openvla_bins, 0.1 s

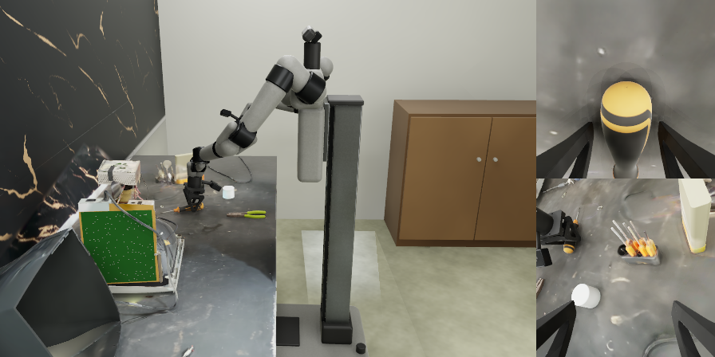R -184 -173 2342, -59 75 -29, -36 8 93, 76. L -306 116 2087, -12 95 28, 35 30 -88, 52. Base. Camera 842, 0 -94 -34

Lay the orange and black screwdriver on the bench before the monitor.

128 128 128 128 128 128 214 128 128 128 128 128 128 35 128 128 128
